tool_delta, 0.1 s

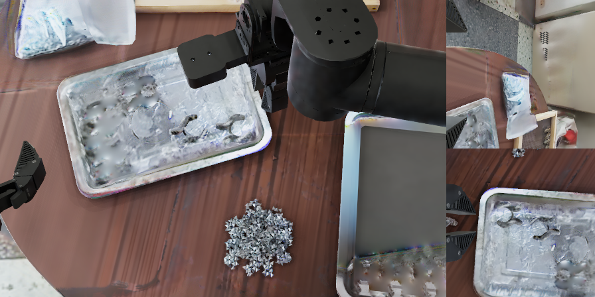R 63 870 373, 0 100 0, -36 0 93, 25. L -313 816 272, -6 59 81, 99 -3 10, 108. Camera 945, 0 95 31, 100 0 0

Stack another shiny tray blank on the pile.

R535500507500500500501
